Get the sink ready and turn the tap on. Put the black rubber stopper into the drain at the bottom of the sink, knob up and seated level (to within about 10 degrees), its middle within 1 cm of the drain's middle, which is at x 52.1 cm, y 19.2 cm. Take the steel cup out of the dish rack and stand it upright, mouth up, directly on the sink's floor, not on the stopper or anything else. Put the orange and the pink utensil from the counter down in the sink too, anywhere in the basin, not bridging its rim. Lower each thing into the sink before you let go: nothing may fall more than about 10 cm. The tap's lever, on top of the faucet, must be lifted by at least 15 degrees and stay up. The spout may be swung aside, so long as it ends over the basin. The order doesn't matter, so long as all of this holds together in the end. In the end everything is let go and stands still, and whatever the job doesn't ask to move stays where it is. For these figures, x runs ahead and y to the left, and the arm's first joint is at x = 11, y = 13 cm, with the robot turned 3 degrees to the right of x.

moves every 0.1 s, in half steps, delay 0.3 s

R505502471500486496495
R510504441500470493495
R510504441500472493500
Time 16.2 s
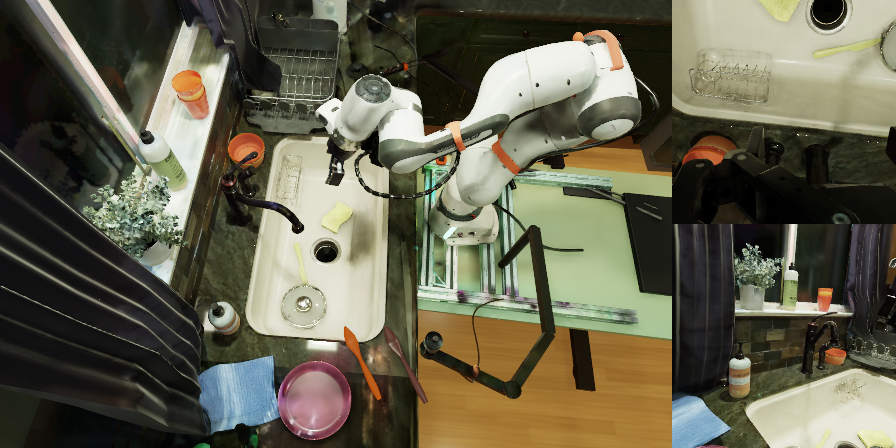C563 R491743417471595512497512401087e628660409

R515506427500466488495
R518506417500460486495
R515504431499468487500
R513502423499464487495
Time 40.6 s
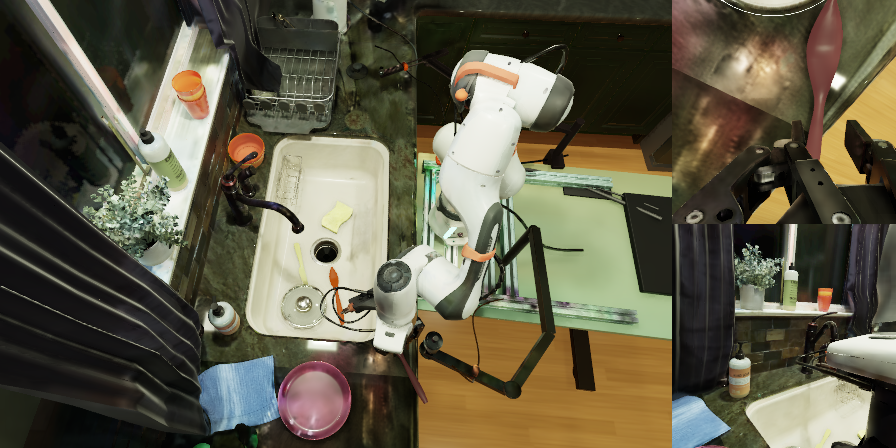C563 R538790304512597477590499544035e577653396

R510546486
R509542485
R509540485
R508536483
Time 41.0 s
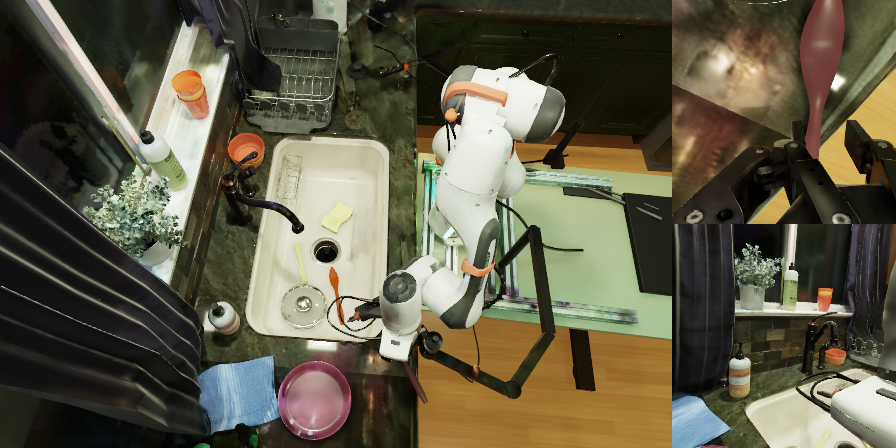C563 R540797303512597478590499544035e573655391

R508532483
R507530481
R507528481
R506528480
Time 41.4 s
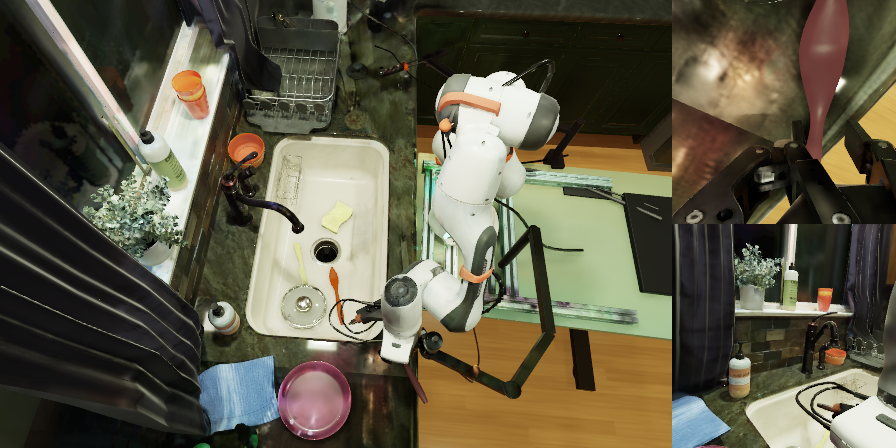C563 R541801302512597478590499544035e571656388

R505522482
R504518483
R503512486
R503510486
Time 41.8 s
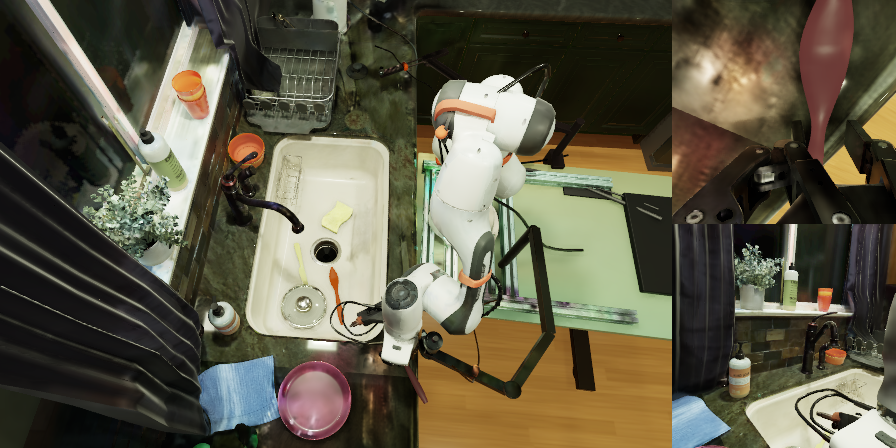C563 R542803301512597478590499544035e569657386

R503508486
R503508486
R504508491
R501506494
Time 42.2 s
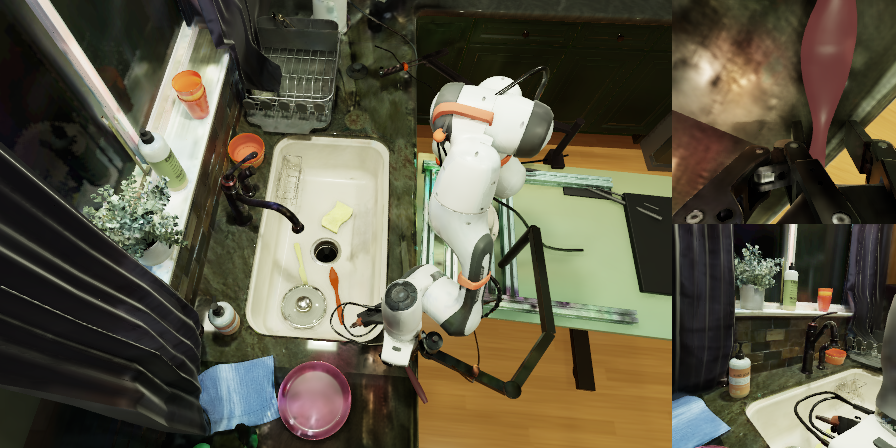C563 R541804301512597477590499544035e569658385

R499504498
R496500500
R497500502
hold
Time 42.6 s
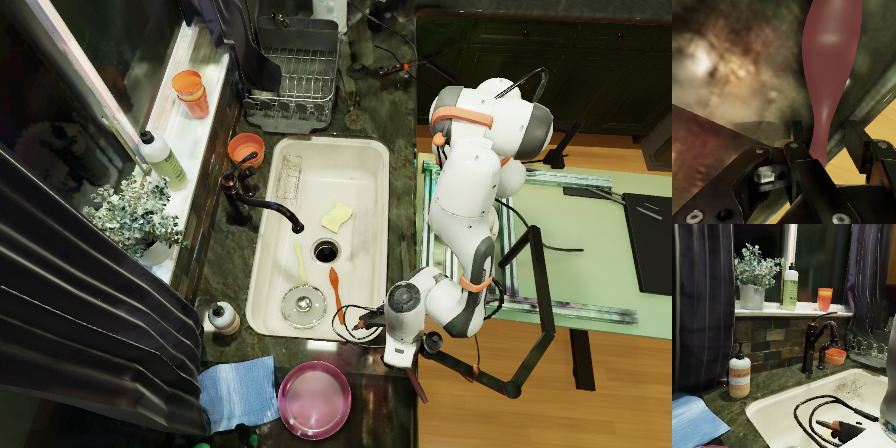C563 R542805299511597477590500544035e568658384

hold
hold
hold
R499500503500500500466
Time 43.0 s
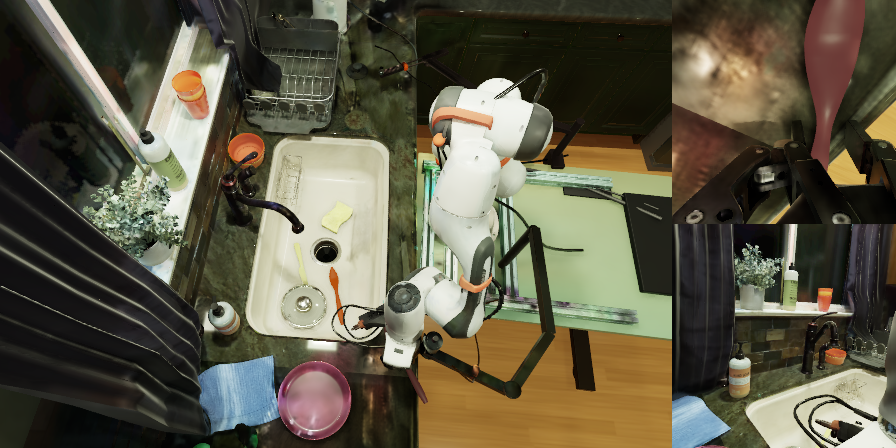C563 R542805299511597476590500543035e568658384

R499500503500500500466
R499502503500498500468
R502496506500500500478
R502496506500500500486
